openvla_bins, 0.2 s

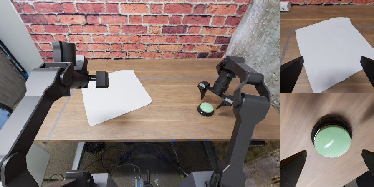R 385 51 733, -12 77 62, 62 55 -56, 86. L -211 -56 556, 1 -10 99, 100 0 -1, 86. Camera 642, -1 -69 -73

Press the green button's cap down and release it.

128 127 128 125 127 131 255 128 128 128 128 128 128 255
